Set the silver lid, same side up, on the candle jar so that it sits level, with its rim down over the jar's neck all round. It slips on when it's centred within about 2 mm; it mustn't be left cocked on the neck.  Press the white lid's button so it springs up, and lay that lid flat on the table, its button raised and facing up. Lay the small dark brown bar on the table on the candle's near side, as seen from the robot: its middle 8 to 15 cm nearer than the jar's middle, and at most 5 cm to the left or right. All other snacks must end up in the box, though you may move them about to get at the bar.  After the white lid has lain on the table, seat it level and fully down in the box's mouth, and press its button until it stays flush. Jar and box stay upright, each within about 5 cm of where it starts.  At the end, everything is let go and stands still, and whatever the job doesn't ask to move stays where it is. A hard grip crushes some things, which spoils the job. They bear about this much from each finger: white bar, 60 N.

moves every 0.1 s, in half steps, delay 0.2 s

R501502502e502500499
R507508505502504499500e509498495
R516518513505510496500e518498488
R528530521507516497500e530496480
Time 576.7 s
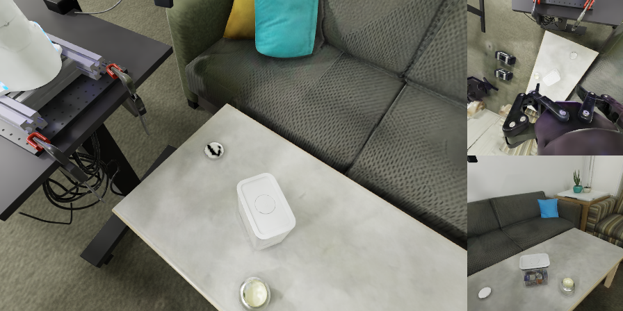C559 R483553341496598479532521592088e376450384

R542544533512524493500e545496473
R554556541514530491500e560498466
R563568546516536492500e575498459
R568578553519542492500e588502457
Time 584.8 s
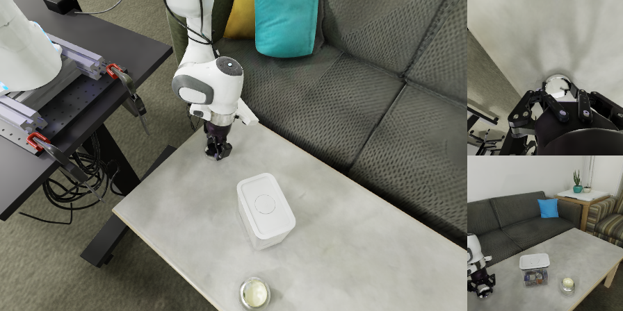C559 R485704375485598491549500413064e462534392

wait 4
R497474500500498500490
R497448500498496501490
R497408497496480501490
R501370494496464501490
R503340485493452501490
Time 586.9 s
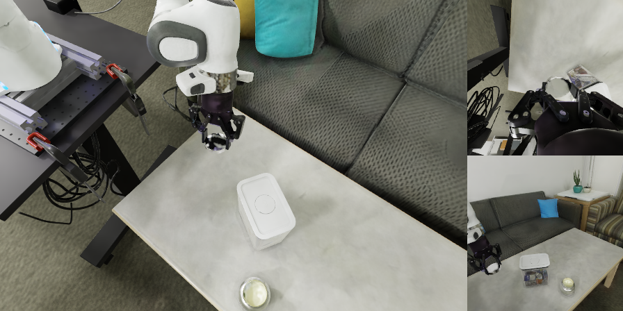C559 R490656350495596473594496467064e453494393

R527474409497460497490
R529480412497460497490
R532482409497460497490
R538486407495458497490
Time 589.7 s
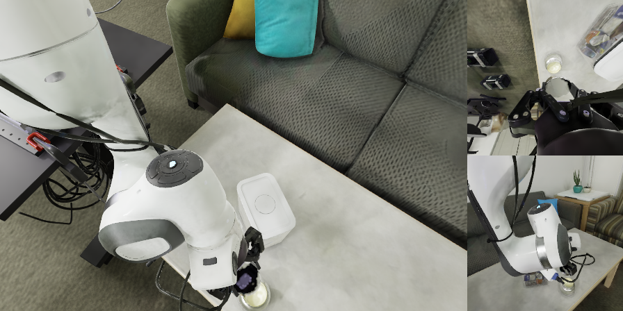C559 R507658268528593475568499573064e440513322

R518520488496494498490
R517518489496494498490
R517516489496494498490
R517510489497494497490
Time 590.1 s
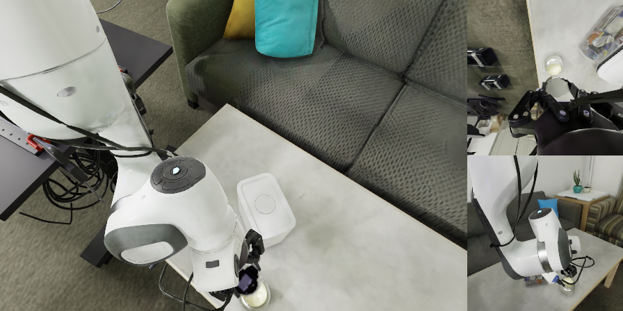C559 R507662268528593475568500574064e441516322

R517506489497494497490
R517502489497496497490
R517500489497496497490
R515498490497496497490
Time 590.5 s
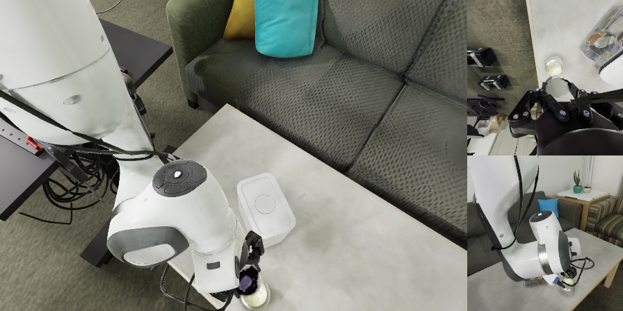C559 R507663268528593475567500574064e441518321

R515498490497496497490
R512500493
R509500495
R504502499
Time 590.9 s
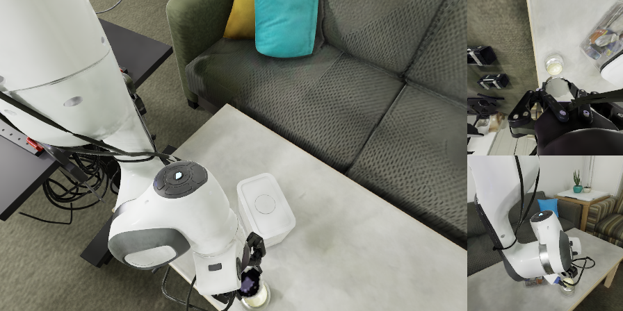C559 R508663267528593475567500574064e441519321

hold
hold
hold
hold
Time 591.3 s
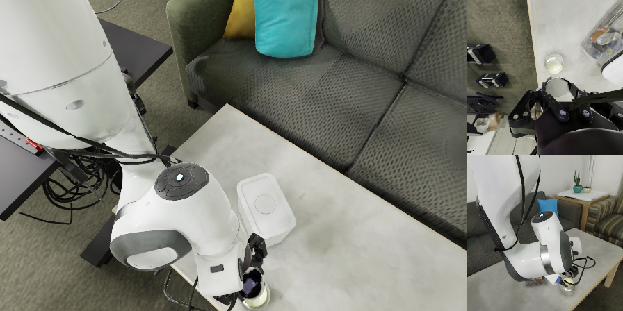C559 R509663266529592475566500575064e441520321

hold
R503524497
R506550498
R510578497
R513596494
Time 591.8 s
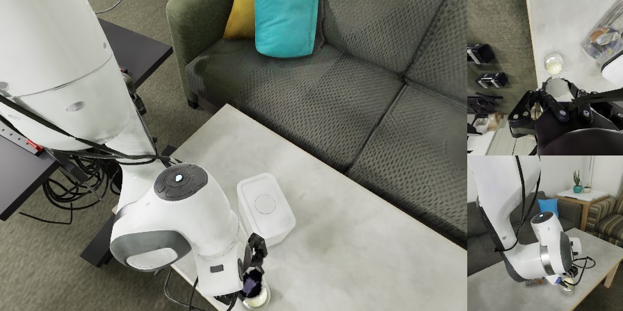C559 R509664266529592475566500575064e441521321

R515584493
R516578492
R518568488
R516548487
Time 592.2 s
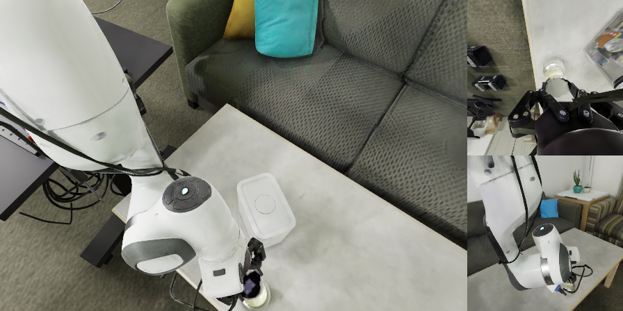C559 R510676267529592476566499576064e441531320

R513540487
R508534488
R505534491
R504536492
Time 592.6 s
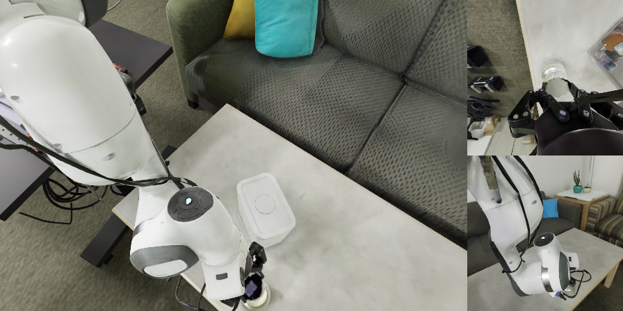C559 R511683267531592476565498576064e440540320

R502528493
R502520493
R502512493
R501506494
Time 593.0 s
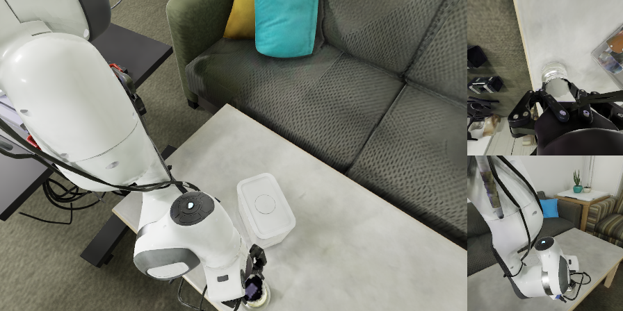C559 R512686266531592475565498576064e439544320

R504506492499502506490
R505508491501502507490
R508508491502502506490
R507510489502502506490
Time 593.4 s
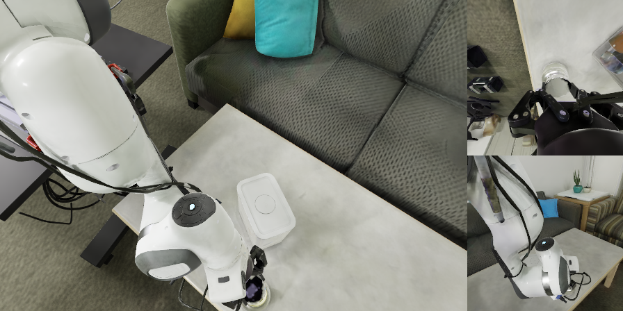C559 R512687266531592475565499576064e439545320

R504512492507502512490
R501514494512500518490
R502514499516500520490
R500514497518500519490
